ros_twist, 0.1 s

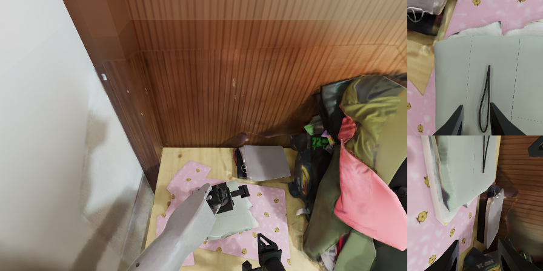R 350 -152 130, 88 20 -42, 41 10 91, 39. L 494 -30 166, 33 -33 -88, -94 -24 -26, 26. Base. Camera 159 59 971, 64 1 -77, 1 -100 0

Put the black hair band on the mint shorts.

right_twist: {linear: {x: 0.000, y: 0.000, z: 0.000}, angular: {x: 0.00, y: 0.00, z: 0.00}}
right_gripper: {position: 0.040}
left_twist: {linear: {x: -0.007, y: -0.004, z: -0.009}, angular: {x: 0.02, y: 0.03, z: -0.01}}
left_gripper: {position: 0.027}
cmd_vel: {linear: {x: 0.000, y: 0.000}, angular: {z: 0.00}}
